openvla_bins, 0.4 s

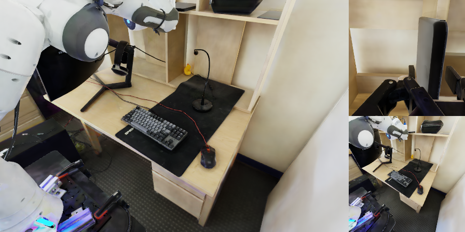R -4 -562 894, 50 -56 66, 1 77 64, 48. Camera 631, 1 -77 -63

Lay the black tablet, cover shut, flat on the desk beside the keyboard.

128 128 128 129 128 129 0
